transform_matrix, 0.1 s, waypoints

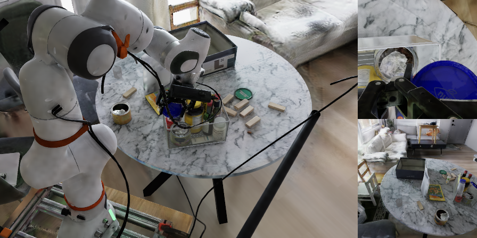R 403 -123 181, -22 23 -95, -45 84 31, 76. Camera -408 -471 1058, 65 25 -71, 36 -93 -1
matrix: -0.864 -0.451 -0.223 0.403 -0.496 0.838 0.228 -0.123 0.084 0.308 -0.948 0.181; gripper: 0.076

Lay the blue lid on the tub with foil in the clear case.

matrix: -0.847 -0.456 -0.274 0.407 -0.518 0.825 0.225 -0.132 0.124 0.333 -0.935 0.184; gripper: 0.060
